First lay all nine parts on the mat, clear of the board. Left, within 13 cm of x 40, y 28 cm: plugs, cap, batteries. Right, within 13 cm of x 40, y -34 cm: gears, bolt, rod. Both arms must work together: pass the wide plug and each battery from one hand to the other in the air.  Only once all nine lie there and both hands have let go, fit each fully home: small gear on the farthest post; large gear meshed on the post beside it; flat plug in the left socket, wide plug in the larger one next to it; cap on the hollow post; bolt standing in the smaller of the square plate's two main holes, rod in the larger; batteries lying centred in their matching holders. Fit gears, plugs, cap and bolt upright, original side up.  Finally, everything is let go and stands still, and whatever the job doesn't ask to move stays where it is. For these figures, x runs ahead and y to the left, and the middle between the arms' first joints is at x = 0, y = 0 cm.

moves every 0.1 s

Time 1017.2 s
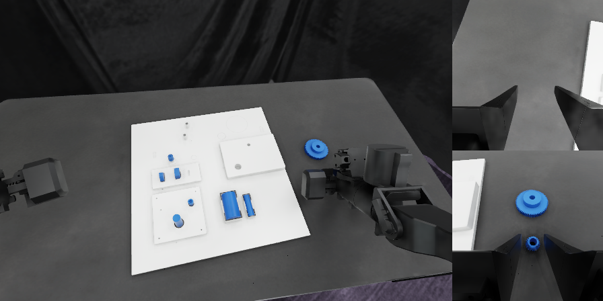C558 R567628316494570571600501507031 L414602287484590540593500538050

R500506499
R500503499500500500478
R501501499500500499478
R500500500500500500491
hold
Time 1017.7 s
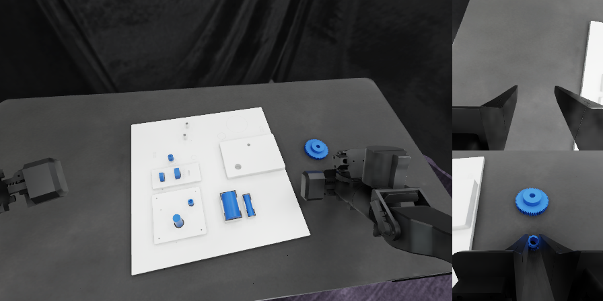C558 R567629316495570571600501507012 L414602287484590540593500538050

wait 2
R500495499500500500505
R500489500
R490478513500497500500
R479471526500495500500
R484479520501496500500
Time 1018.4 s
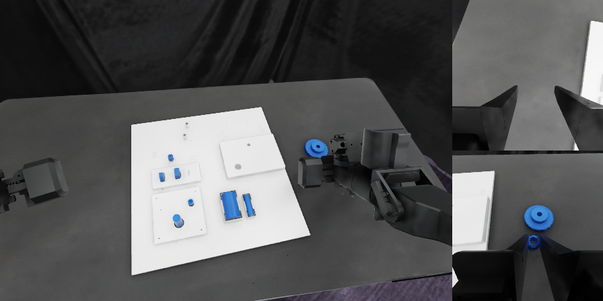C558 R563621320492570571599501510012 L414602287484590540593500538050

R495493506
hold
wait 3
R499500502
R494498507500498500500
R486494514500496500500
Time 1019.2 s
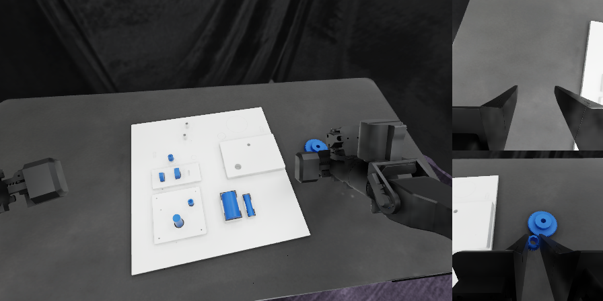C558 R561620323491570571599501512012 L414602287484590540593500538050

R478492521500495500500
R471490527500494500500
R464490531500493500500
R457490533500492500500
R451491533500491500500
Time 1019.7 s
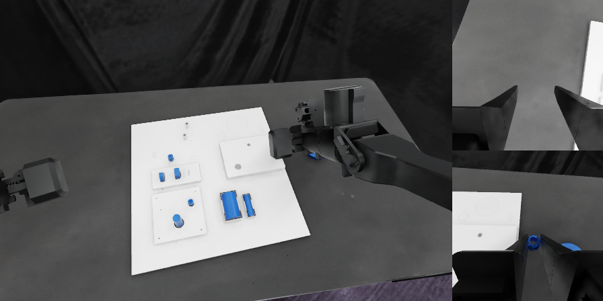C558 R545616336483570569597500524012 L414602287484590540593500538050

R445492532500490500500
R440494529500490500500
R437497525500489500500
R435498521501489500500
R435501516500490500500
